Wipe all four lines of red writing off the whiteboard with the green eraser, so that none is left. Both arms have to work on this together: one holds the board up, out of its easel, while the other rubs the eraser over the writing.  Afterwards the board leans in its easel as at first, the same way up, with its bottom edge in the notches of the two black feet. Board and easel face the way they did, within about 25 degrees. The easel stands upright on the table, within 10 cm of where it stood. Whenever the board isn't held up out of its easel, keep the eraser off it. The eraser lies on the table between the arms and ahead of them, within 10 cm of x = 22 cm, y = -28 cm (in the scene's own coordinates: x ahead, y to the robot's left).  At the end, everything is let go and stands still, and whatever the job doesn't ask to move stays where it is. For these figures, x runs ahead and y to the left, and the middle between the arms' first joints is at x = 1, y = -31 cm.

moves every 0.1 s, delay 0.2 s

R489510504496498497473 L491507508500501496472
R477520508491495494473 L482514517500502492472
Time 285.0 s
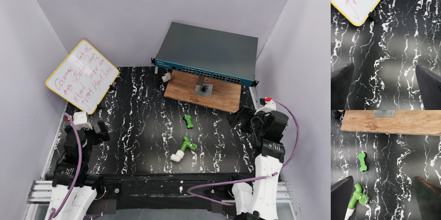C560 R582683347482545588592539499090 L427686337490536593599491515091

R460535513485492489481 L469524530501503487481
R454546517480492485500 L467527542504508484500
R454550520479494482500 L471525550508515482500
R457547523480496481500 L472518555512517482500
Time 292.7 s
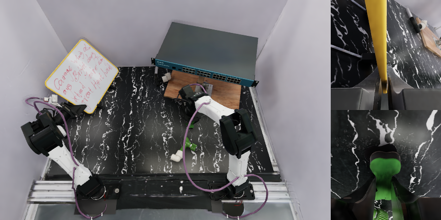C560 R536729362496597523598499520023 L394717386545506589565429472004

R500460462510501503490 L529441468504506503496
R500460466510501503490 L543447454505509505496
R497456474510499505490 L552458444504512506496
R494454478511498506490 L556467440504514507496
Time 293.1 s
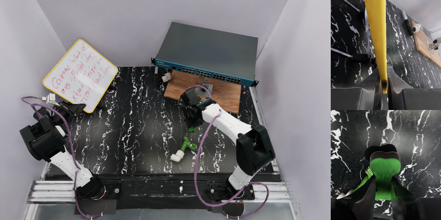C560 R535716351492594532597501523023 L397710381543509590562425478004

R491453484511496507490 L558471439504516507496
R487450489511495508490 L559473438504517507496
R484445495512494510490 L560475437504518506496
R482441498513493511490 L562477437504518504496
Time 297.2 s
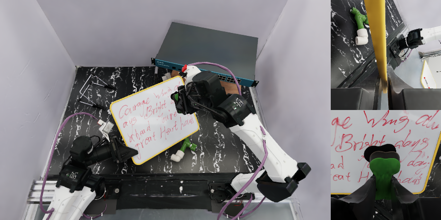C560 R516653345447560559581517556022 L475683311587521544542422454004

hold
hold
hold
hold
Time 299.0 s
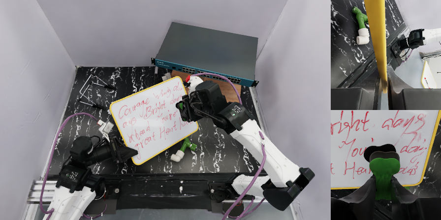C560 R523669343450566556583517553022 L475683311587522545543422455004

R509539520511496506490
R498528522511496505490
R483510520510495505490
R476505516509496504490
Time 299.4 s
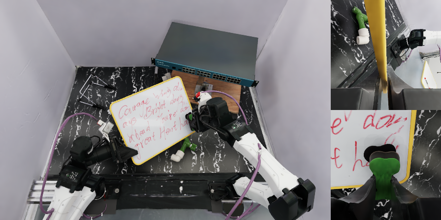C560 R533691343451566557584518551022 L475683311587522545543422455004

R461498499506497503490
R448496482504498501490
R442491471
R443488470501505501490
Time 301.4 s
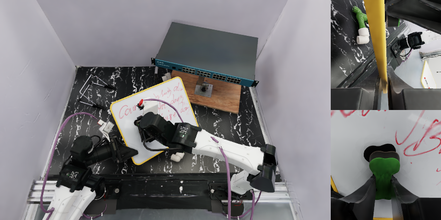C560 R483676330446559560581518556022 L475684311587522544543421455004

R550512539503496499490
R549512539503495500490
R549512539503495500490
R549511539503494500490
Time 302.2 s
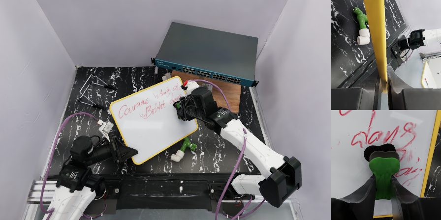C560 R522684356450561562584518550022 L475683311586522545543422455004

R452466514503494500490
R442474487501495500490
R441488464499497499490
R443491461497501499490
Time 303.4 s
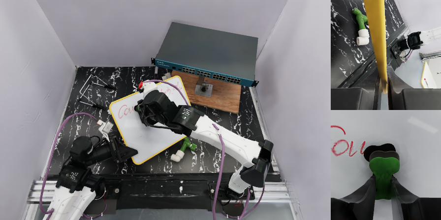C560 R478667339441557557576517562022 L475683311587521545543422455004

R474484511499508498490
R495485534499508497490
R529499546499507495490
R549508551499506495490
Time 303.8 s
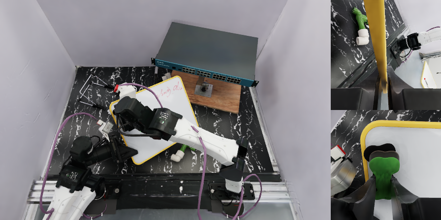C560 R462660333441556558577518561022 L475683311587521545543422455004

R559519545499502495490
R559514540501499497490
R555506541503498501490 L499497501503500499496
R550502542504497502490 L499497501
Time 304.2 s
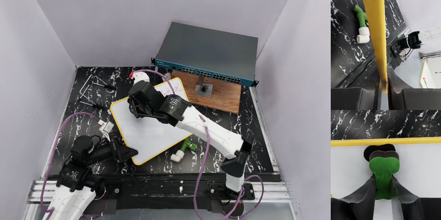C560 R477664348448561560582517554022 L475684311586523545543421457004

R548503541504496502490 L499498501
R548503541504495502490
R549506541504495501490
R549507540504495501490
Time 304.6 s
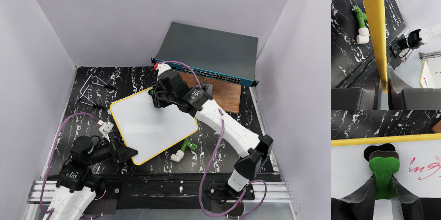C560 R496667361449562560583517552022 L475684311587522545543421456004

R546498530504495501490
R542489520504495501490
R525466494504494501490
R512449471504494501490 L501501499
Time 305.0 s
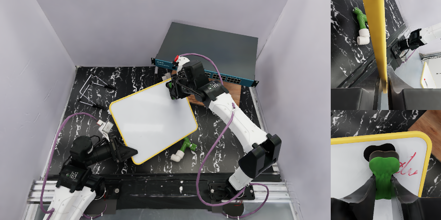C560 R513670373450562561584518551022 L475683311586522545543421456004

R497435452503495501490 L500503499
R488426440503496501490 L499506501497498501496
R487433440 L498509502495497502496
R492447446 L498509502494496502496
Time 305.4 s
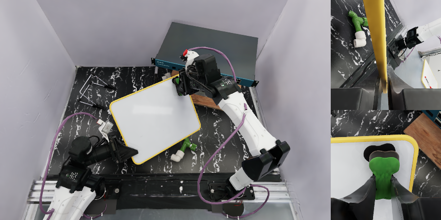C560 R517658368446559561581517555022 L476681310588518543540423450004

R502475466496504497490 L498510502494497502496
R507495483494505496490 L498509502494497502496
R507512497493505495490 L498508502495497502496
R505512501494504496490 L499506500496498501496
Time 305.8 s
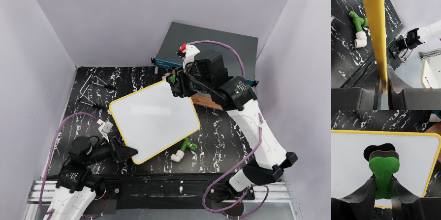C560 R512638353441553561578516561022 L475681310588518544541423451004

R502507503497504498490 L500504500497499501496
R500504504498503499490
R500502504499503499490
R500501504 L501498499
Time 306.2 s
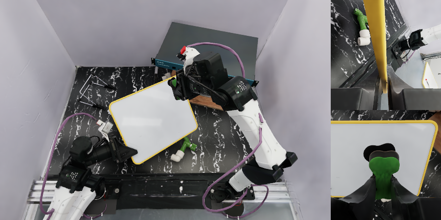C560 R513640351445558560580517558022 L475683311586522546544422455004

R500499502 L501498499
L501497499
L501498499
L501498499
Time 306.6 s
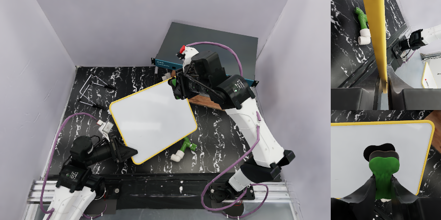C560 R514641353447559560581516556022 L475684311586522546544422456004

L501498500
L500498500
L500498500
L500498500
R498511495497499497490 L491503504501497499496
R496522491493499493490 L481508507501494500496
R494540484488500488490 L475512509502491500496
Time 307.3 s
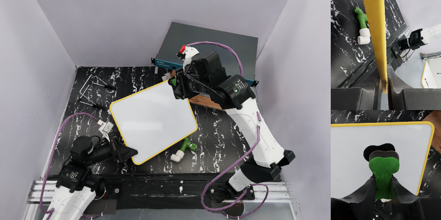C560 R514641353447559561581516556022 L475684311586522545544422456004

R493556480483500483490 L472519508501491502496
R494568478480501480490 L476524502499495502496
R496574477479502477490 L479525498497497502496
R498574477479503477490 L478524500498498501496
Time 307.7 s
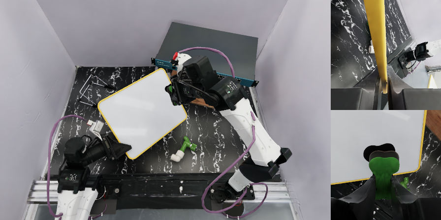C560 R511648348451568554581514556022 L466684317579520558549423459004

R498571476480503477490 L478523502498499501496
R499570478481503479490 L477523504498499500496
R498569479482503480490 L478523505498499498496
R497569481485503482490 L471520513500499497496
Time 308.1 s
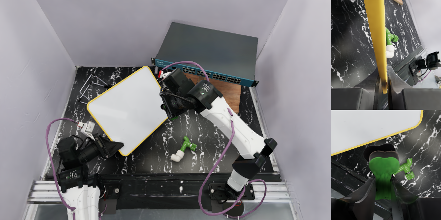C560 R507668341466585539584508554022 L457689321570522568557425465004

R495568484487503484490 L465517522503498497496
R492568488490502488490 L460514533504498496496
R487566494493502491490 L458507541508498497496
R483565499496502495490 L467498537512501499496
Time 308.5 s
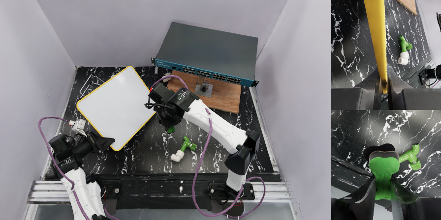C560 R505687335482595525585502553022 L444696329563526574560424475004

R480564502499502497490 L474492531513502499496
R478564504 L480486526513503499496
R478563506 L481485524511503498496
R478562506 L472486533510501497496
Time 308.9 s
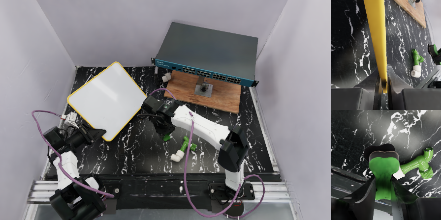C560 R501706334489597520585500552022 L431701342558524578561424478004

R480560506 L463487542509499496496
R486551504 L455487550510497497496
R491542503 L451487553510496498496
R497532501 L450486554511496500496
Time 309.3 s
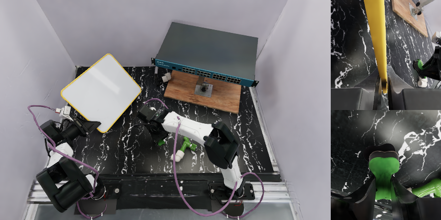C560 R495724335489597520586499552022 L422702354556519581561424476004

R500527500 L448486554511495501496
R503521499 L448490552510494501496
R505517497 L449494550508493501496
R506513497 L458504539506493501496
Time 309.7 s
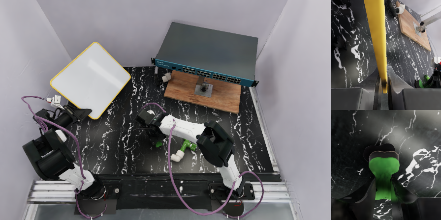C560 R492731336487597521586500551022 L408702372553512584560425472004

R507511496 L467512529505493502496
R508511495499500497490 L479518514504494502496
R509511495498500497490 L486521507503496503496
R508510495498500497490 L489511503502496503496
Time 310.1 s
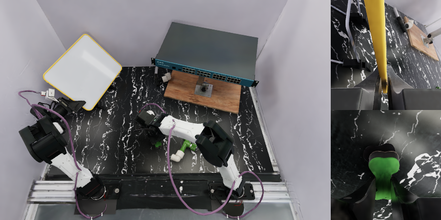C560 R491733337486596522586501551022 L397706384550507586562427470004

R504505497 L490503502502496503496
R502502499 L491497501502496502496
L491497501501497502496
L491498500500497501496
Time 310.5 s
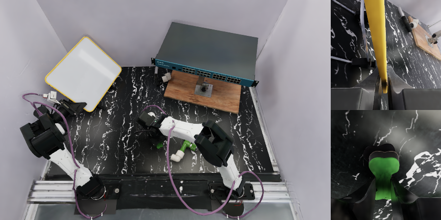C560 R493735336488597521586500551022 L396711385549506587563428469004

L492500500499497500496
L492500500499497500496
L494500500
L497500501
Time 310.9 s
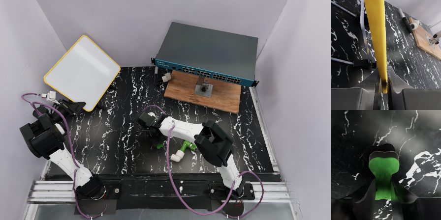C560 R493735336488597521586500551022 L395710385548505587564430469004

hold
hold
L501498500
L501497500
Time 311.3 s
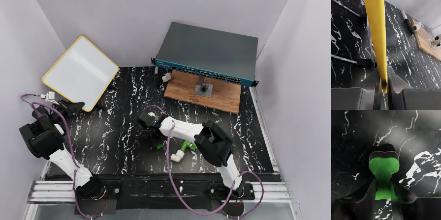C560 R493735336488597521586500551022 L394711385546506588564429471004

L501497500
L501497500
L501497500
L501497500
L501497500
R501499500500500500537 L504498496501498501496
R501498500500500500537 L507499493502496501496
R501496500500500500534 L507500492502496502496
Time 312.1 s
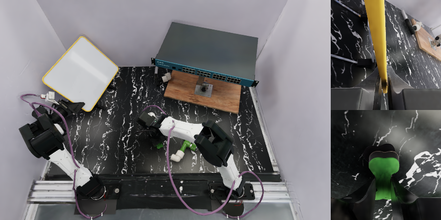C560 R493735335488597521586500551023 L394711385546507588564429472004

R500494500 L508500493502497503496
R500481500 L506501496503498504496
R500468500 L506502497503499505496
R505452500 L505506496503499505496
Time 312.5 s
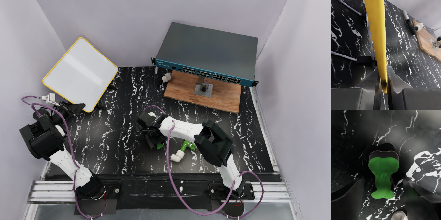C560 R494735335489597520586499551058 L394712384544507590566430473004

R508438501502500502500 L505509496502499504496
R519432499502500503500 L505512496502499503496
R526428497503499504500 L505515497
R530434498503500504500 L505518497
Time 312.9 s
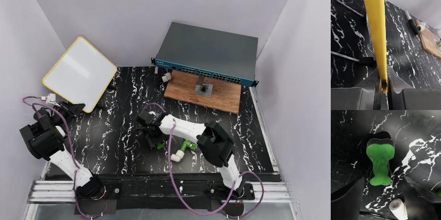C560 R496729334492598518586498551058 L394712384543506590569433472004

R530443497502499503500 L505522497
R521462497 L505526496497499499496
R512476497 L506526496497499498496
R505484498 L505523496496498498496
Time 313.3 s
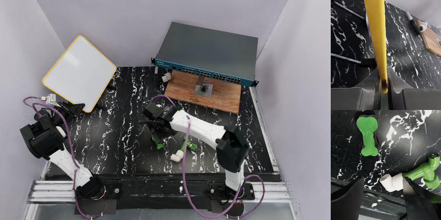C560 R503713333490597521587498550058 L394712384542505590571436470004

R501485500501498502500 L505521496496498498496
R500485501501498503500 L503520497495497498496
R499485502502498504500 L501520498494497498496
R498485502502499504500 L504522497494498496496
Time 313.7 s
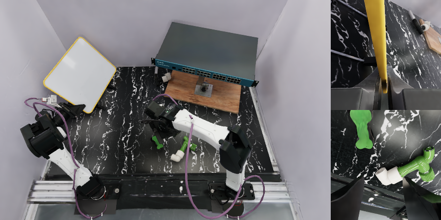C560 R506711332492598519586497550058 L394714384541506591572436471004

R497486503502499504500 L507524496495498495496
R497489502501500503500 L508524495495499495496
R498495501 L510524494496499494496
L510524494496499494496
